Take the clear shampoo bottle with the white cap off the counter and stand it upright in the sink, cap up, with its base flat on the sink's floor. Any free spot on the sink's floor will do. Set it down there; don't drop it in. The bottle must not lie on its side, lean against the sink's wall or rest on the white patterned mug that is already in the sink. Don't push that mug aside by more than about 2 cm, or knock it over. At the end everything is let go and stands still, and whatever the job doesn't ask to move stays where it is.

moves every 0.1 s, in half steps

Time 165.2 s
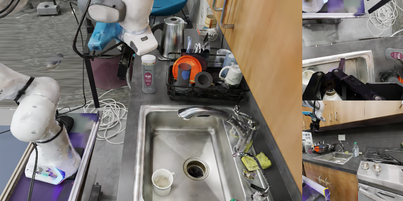C543 R476616414479594529514474596089e371558384

R511508543495500496500
R524518584492500493500
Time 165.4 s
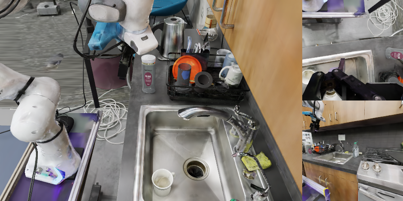C543 R477616415480594528513474596089e372558384

R536526631486500491500
R542534659483500489500
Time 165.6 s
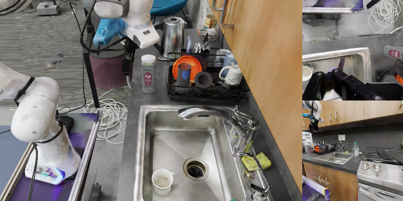C543 R479619425483596524512478597089e373557385

R546534672483500489500
R550530673483500489500
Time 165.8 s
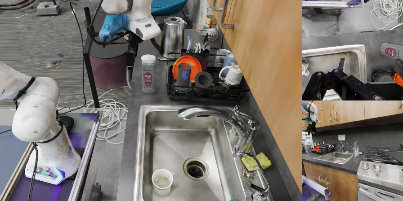C543 R482622437487597518510483598089e377556387

R553526674484502492500
R556524673484502492500
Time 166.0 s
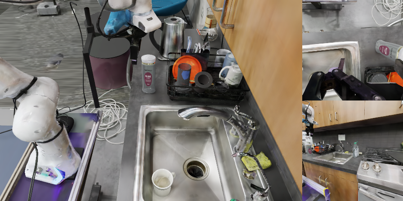C543 R485625450491599514509487599089e382554390

R560526673484502492500
R563530672482502491500
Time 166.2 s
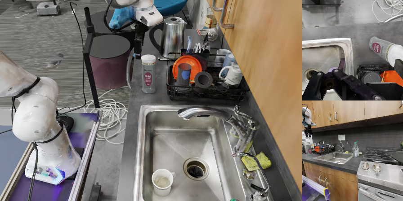C543 R488627462494599510509491599089e390552393

R558536661484502492500
R556544652486502492500
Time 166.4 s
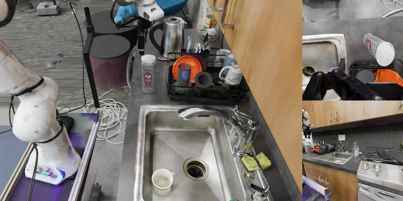C543 R491631473498600505508495600089e399551396

R548550617489502496500
R539556588491502496500
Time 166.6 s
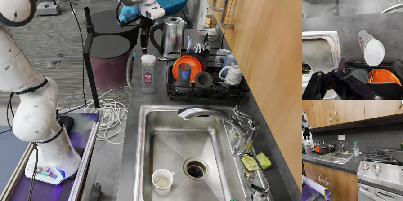C543 R494635482500600501508499600089e408551398

R529538554
R520518531
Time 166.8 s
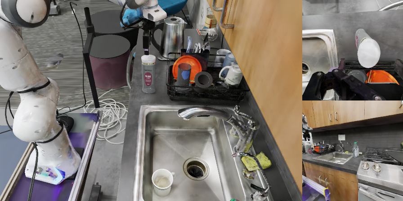C543 R496639485499600500508500600089e414552400

R513500518
R509490510
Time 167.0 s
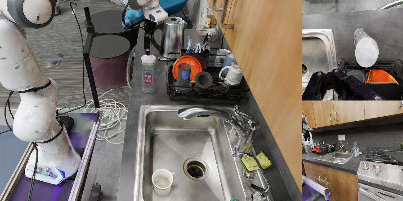C543 R497640486499600500508500600089e416552400

R502490507
R497494503
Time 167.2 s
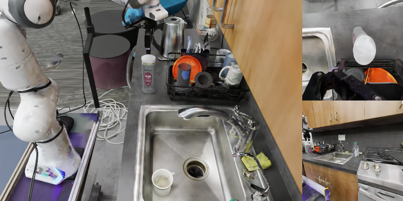C543 R498639487500600500509499600089e416552400

R496500499
R496502494
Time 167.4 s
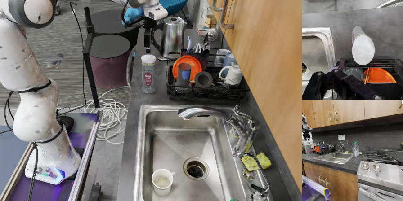C543 R497638488501600500509500600089e416552400

R498502495
R498502495
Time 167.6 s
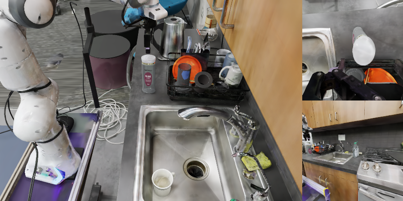C543 R497639487500600500509500600089e416552400

R500502496
hold
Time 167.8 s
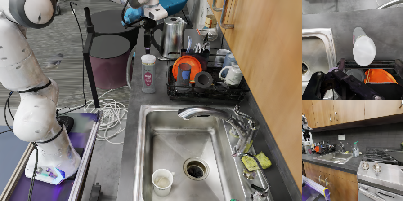C543 R497639487500600500509500600089e416552400

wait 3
R501536496500498500500
R500572496
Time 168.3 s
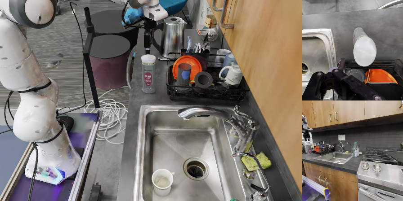C543 R497640487500600499509501600089e417552400

R498598495502494501500
R499610497503494499500
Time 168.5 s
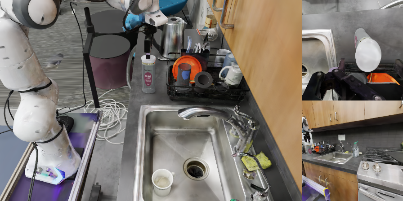C543 R497647486499600499509501600089e418553400

R496598499503494499500
R497582501503494497500
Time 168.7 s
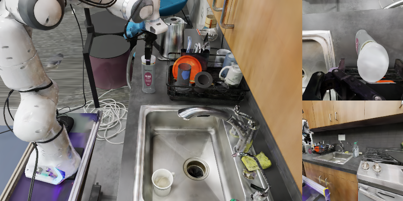C543 R497654486498600499508501600089e421553401

R497550503503494497500
R498526506502496494500
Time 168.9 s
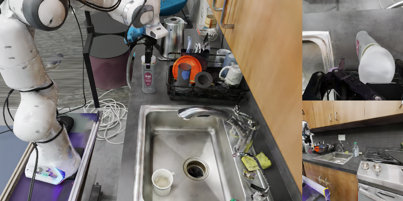C543 R497658485497600499507501600089e422553401

R498510506502496494500
R498504506502498494500
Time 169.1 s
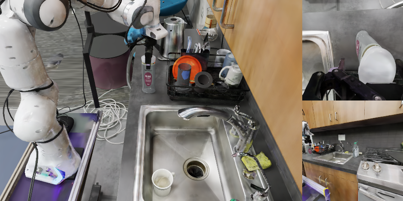C543 R497659486498600499506501600089e423554401

R499504504
R499504504
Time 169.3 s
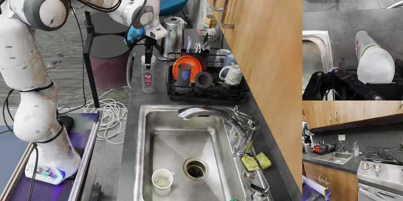C543 R497659486498600499506501600089e423554401

R497504501
hold
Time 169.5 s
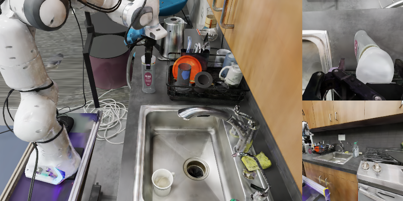C543 R497660487499600500506500600089e423554401

R497500497
R500496496
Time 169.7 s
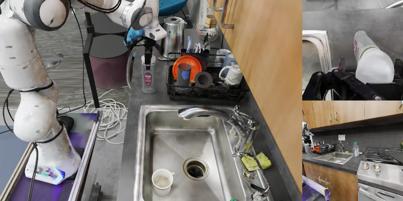C543 R497660487499600500506500600089e423553401

R500494496
R500494496
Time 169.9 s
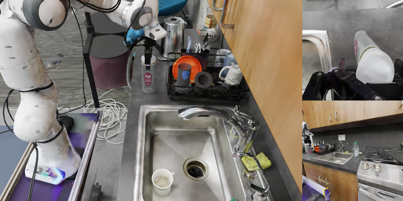C543 R497660487500600500505500600089e422553401

R500496496
hold
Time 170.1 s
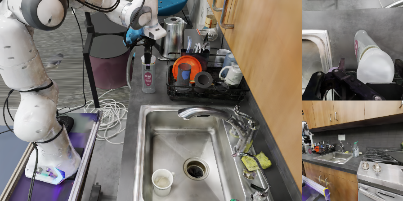C543 R497659486500600500505500600089e421553401

hold
hold
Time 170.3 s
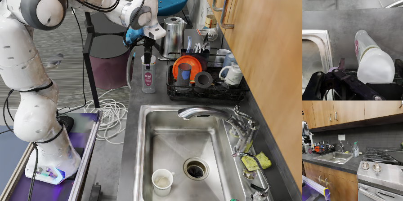C543 R496659486500600500506500600089e421553401

hold
hold
R502500501501500503460
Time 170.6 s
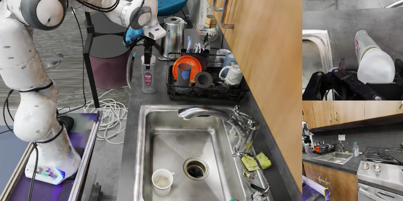C543 R496659486500600500506500600088e421553401

R502500501501500503460
R502500501501500503460
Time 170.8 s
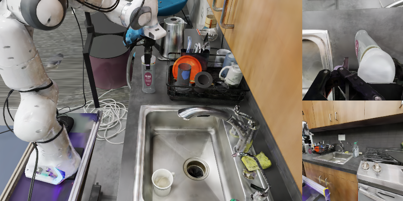C543 R497659486500600500506500600072e421553401

R499500502501500503460
R499500502501500503460
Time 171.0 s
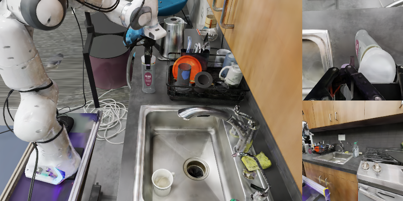C543 R497659486500600500506500600054e421553401

R499500502501500503460
R499500502501498503460
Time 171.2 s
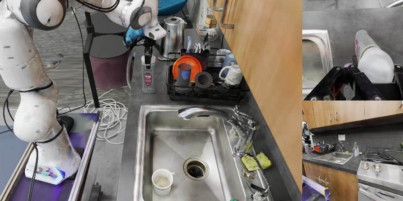C543 R497659486500600500506500600050e421553401

R499502502502498501460
R499502502500498500460
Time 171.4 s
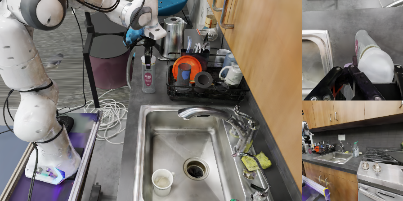C543 R497659486500600500506500600050e421553401

hold
hold
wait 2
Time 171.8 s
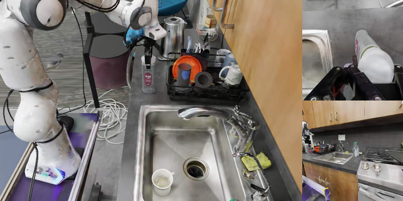C543 R497659486500600500506500600050e421553401

R501466496
R502432488
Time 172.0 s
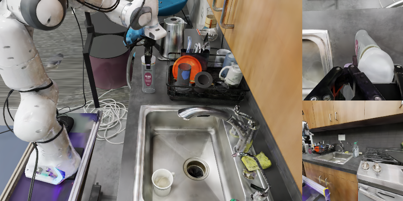C543 R496659486499600500505500600050e421553401

R518418443500518500490
R533412397501536498490
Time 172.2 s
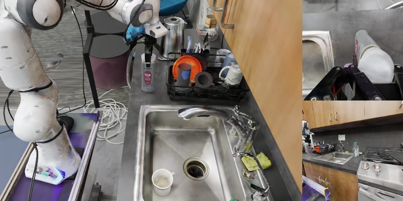C543 R497655483498600501509500600050e419553400

R544432356499556497490
R544454335498568495490
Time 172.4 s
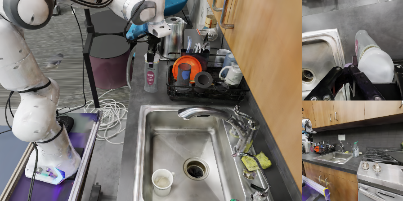C543 R502650474497600501522499598050e414552398

R538474326495576496490
R533484329495580496490
